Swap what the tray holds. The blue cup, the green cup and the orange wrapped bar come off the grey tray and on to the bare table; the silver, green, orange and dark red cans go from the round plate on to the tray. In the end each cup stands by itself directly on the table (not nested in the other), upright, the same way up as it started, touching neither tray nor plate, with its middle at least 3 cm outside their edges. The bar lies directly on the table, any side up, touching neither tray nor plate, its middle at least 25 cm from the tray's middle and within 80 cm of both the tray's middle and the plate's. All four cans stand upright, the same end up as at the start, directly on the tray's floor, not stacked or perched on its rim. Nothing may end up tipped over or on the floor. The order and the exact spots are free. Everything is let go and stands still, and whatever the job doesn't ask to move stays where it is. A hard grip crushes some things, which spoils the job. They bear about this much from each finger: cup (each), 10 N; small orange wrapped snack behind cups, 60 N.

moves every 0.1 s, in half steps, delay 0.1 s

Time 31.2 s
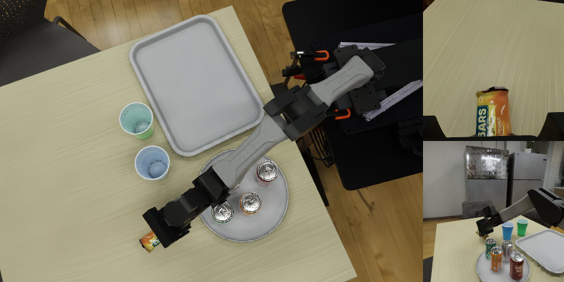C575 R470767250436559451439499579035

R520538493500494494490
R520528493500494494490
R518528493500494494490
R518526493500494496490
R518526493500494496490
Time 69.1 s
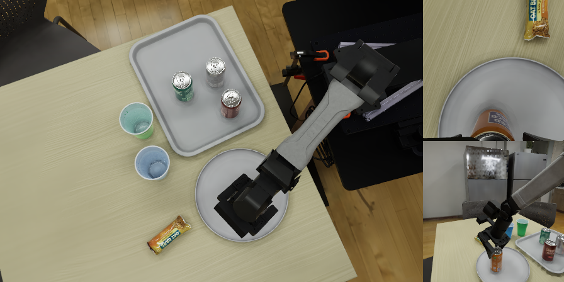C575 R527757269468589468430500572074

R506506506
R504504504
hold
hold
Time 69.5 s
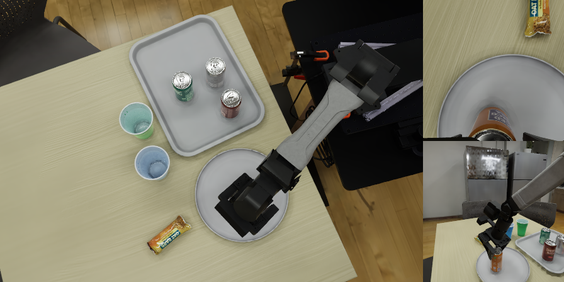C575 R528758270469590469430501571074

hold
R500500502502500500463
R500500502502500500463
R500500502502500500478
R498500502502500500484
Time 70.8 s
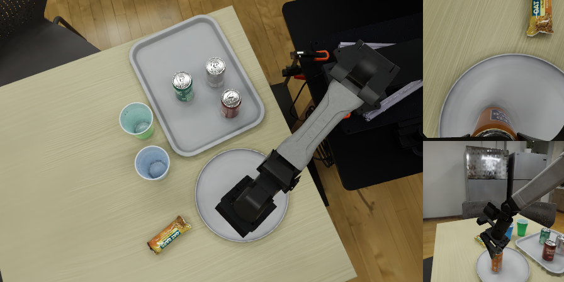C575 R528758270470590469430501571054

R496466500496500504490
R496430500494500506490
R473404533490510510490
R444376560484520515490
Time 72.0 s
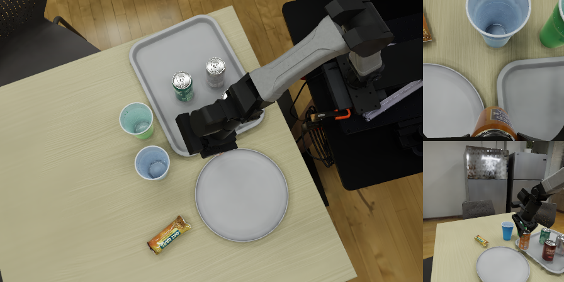C575 R504746313459590484462499593054

R423498584496522506490
R434522564496516504490
R457536535496508500490
R466540513496504502490
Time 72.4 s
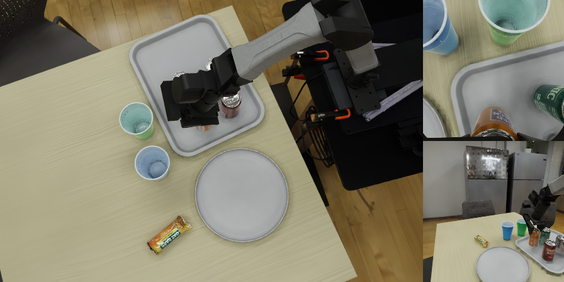C575 R495751329460591492476498597054

R468522497494500506490
R466506491494500510490
R470496491494498510490
R478496493494500508490
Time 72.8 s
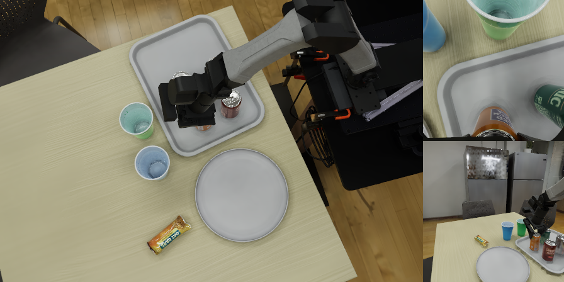C575 R493758331462592493477498597054

R482496493494500506490
R482496493494500506490
R482496493494500506490
R482496493494500506490
R484496494494500506490
R486496496494500506490
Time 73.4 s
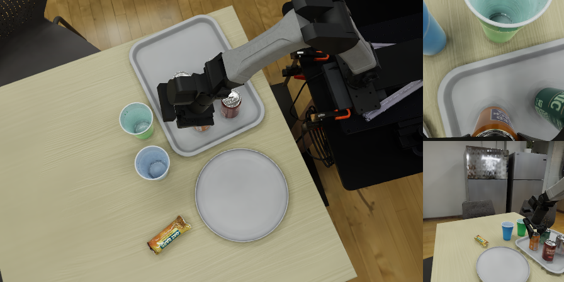C575 R492758330460592492477498597054

R492496498
R496496498
hold
hold
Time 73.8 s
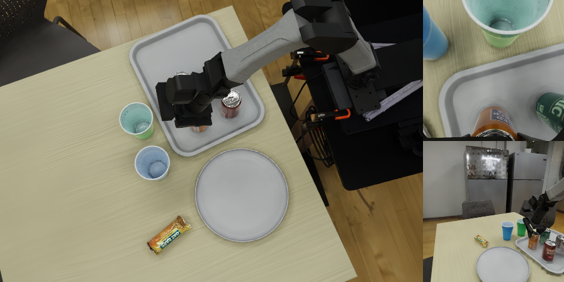C575 R491758330459591491477500597054

hold
hold
hold
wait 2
R502498502
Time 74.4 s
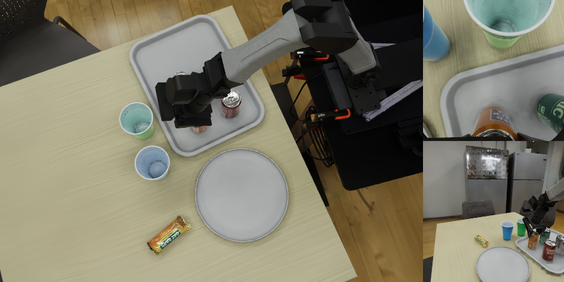C575 R491758330459591490477500597054

R502498502
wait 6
R502498500500500500521
R502498500500500500521
R502498500500500500517
hold
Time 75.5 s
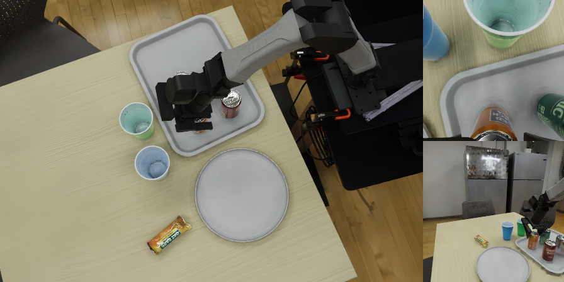C575 R491758330459591490477500597075

hold
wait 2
R500466500500500504500
R498438500500500508500
R500396500498500512500
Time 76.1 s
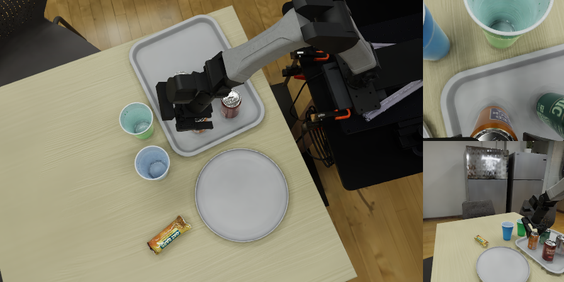C575 R491756330458590490477500597074

R502372500498500514500
R534374507498500514500
R558382514498500516500
R583412519498500512500
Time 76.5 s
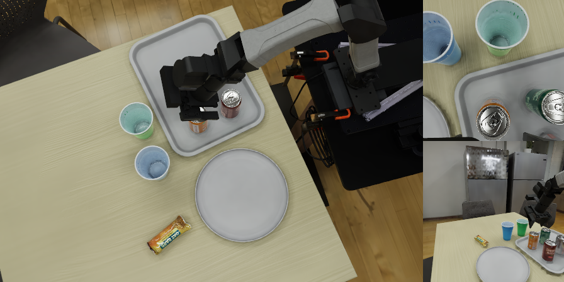C575 R494736331451586488477500597074

R597446523500500506500
R583478519500500502500
R566492516
R536500509
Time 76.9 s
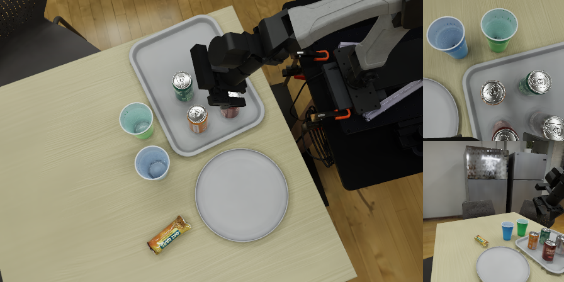C575 R508723334444582486477500597074

R518508505
R510512502
R510514502502500494500
R508514502502500494500
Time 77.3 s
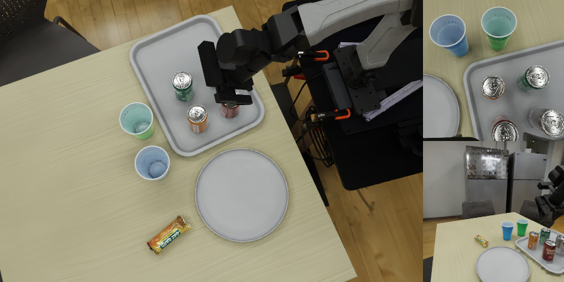C575 R511722335444581486477500597074

R508512502
R506510500
R504508500
R502508500
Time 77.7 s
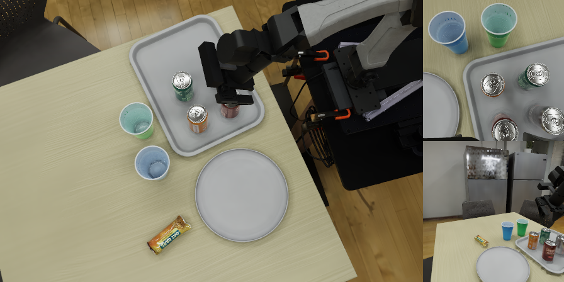C575 R511723335445582487477500597074

R502508500
R500506500
R500506502
R500506502
R500506502
R500504500
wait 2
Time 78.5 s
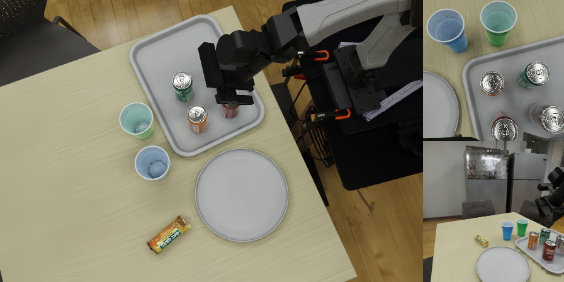C575 R512724335445583487477500597074

hold
hold
hold
hold
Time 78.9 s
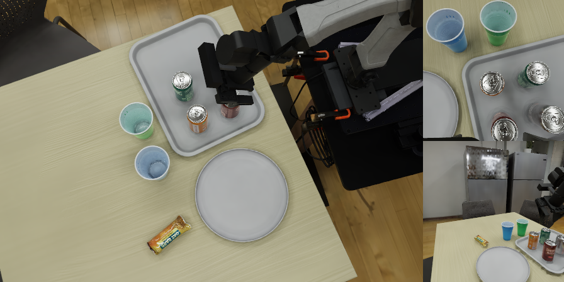C575 R512724335446583487477500597074

hold
hold
hold
hold
